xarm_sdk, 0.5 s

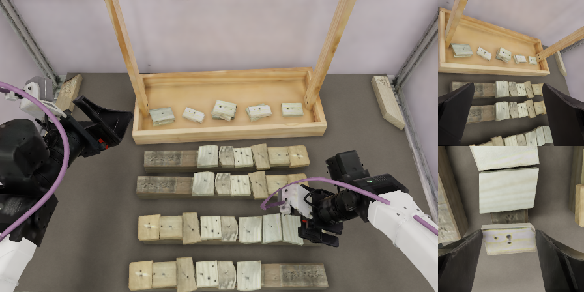R 225 -211 84, 5 43 -90, 99 -11 0, 66. L 355 225 336, 93 -30 -20, -13 -81 57, 88. Camera -20 6 875, 51 1 -86, 1 -100 -1
right.set_servo_cartesian([225.4, -211.4, 83.7, -179.8, -25.8, 83.5])
right.set_gripper_position(639)
left.set_servo_cartesian([355.1, 225.4, 335.7, 109.2, -52.6, 57.0])
left.set_gripper_position(850)

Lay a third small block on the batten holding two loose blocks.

right.set_servo_cartesian([228.9, -201.6, 67.9, -180.1, -26.3, 82.9])
right.set_gripper_position(239)
